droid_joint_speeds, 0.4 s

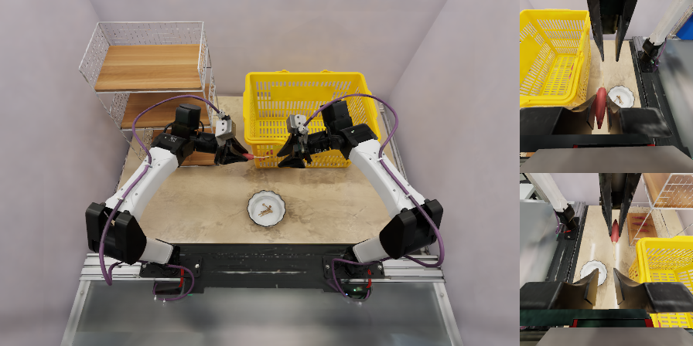R joints 21 84 80 -47 -64 -49, 264 -51 272, -7 94 -35, 100 7 0, 33. L joints -18 81 70 -28 64 36, 281 59 265, 3 -96 -27, -100 -4 1, 18. Camera -162 17 957, 48 -1 -88, 0 -100 1

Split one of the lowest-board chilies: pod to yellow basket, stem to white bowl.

[0.00, 0.00, 0.00, 0.00, 0.00, 0.00, 0.61, 0.01, 0.01, 0.02, -0.03, 0.01, 0.03, 0.80]
